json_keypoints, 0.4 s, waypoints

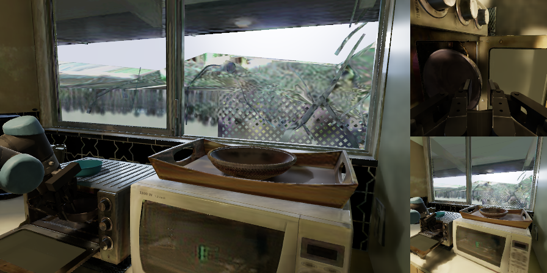R 484 128 194, 37 5 -93, -92 -11 -37, 24. Camera 25 -595 546, 86 48 -16, 49 -87 1
{"arm": {"points": [439.7, 121.8, 305.0, 504.5, 130.3, 202.0, 463.9, 125.4, 185.4]}}

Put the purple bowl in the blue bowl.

{"arm": {"points": [439.5, 121.8, 304.6, 493.1, 128.9, 197.0, 474.3, 126.6, 189.4]}}
